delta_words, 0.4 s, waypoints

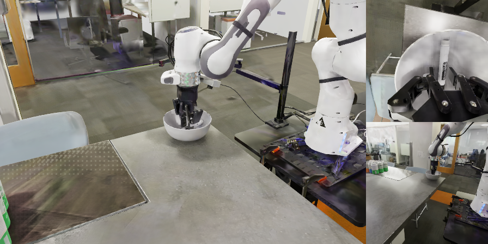R 16 550 993, 0 100 0, 62 0 -78, 37. Camera 582, 0 47 88, 100 0 0

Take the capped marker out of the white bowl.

R right 4 down 1 near 1 tipaway 0 close 37
